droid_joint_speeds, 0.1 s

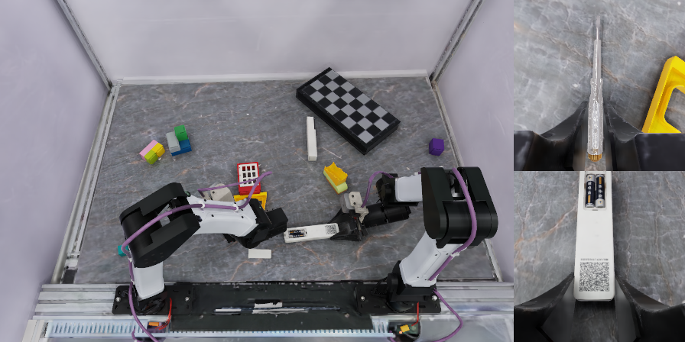R joints -1 99 33 -40 -68 -107, 181 -162 18, -10 93 -37, 99 10 0, 36. L joints -63 106 55 -56 -49 -113, 206 133 19, 58 51 -63, 66 -75 0, 13. Camera -164 13 955, 49 3 -87, 0 -100 -3

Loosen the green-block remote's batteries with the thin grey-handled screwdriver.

[0.00, 0.00, 0.00, 0.00, 0.00, 0.00, 0.89, 0.02, -0.29, 0.23, -0.40, -0.01, 0.04, 1.00]
